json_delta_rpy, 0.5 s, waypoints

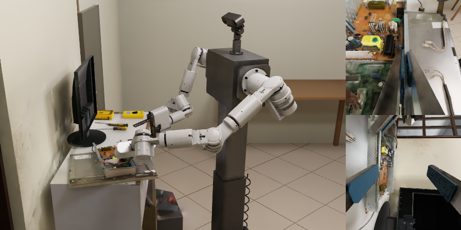R 505 18 113, 92 37 -10, 9 4 99, 76. L 566 122 43, 2 -74 -67, -100 -2 0, 3. Base. Camera 896 1741 849, -29 -89 -34, -95 31 0

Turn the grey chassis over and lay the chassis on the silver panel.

{"right": {"position": {"x": 0.0, "y": 0.0, "z": 0.1}, "grip": 0.80}, "left": {"position": {"x": -3.8, "y": 0.0, "z": 19.7}, "rotation": {"roll": 0.5, "pitch": 3.0, "yaw": 2.1}, "grip": 0.00}, "base": {"forward": -0.3, "left": 0.0, "turn_left": 0.0}}
